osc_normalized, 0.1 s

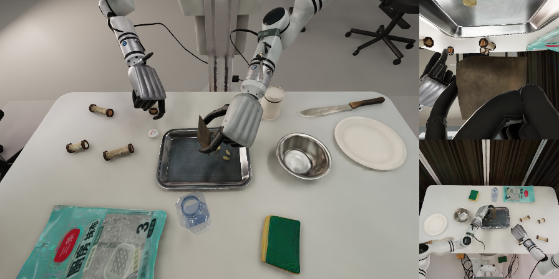R 357 -217 47, -1 -5 -100, 68 73 -5, 40, tips -36 90 123, -52 123 139, -39 71 78, -49 76 61, -64 78 50. L 481 -33 113, 2 -95 -32, 100 1 3, 71, tips 26 81 135, 41 143 145, 33 73 79, 47 77 69, 61 81 58. Camera 719 7 469, -53 -6 -84, -5 100 -4

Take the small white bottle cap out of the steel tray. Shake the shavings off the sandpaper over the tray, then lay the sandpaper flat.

[-0.056, -0.017, 0.005, -0.021, 0.014, 0.186, 0.06, 0.000, 0.000, 0.000, 0.000, 0.000, 0.000, 0.000, 0.000, 0.000, 0.000, 0.000, 0.000, 0.000, 0.000, 0.000, -0.008, 0.007, 0.007, -0.008, 0.006, 0.002, 0.00, 0.000, 0.000, 0.000, 0.000, 0.000, 0.000, 0.000, 0.000, 0.000, 0.000, 0.000, 0.000, 0.000, 0.000, 0.000]
